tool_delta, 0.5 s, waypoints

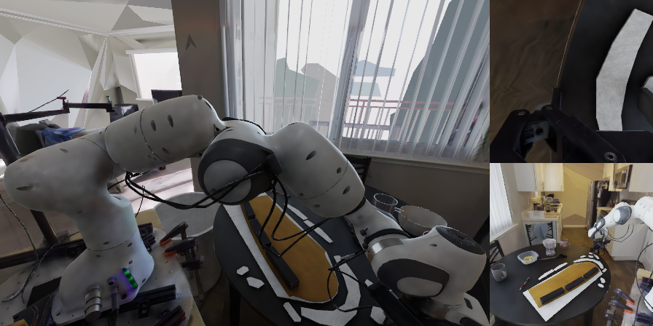R 402 615 287, 0 100 1, -24 -1 97, 77. Camera 627, 0 39 92, 100 0 0

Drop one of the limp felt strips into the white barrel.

R502501500500500500496
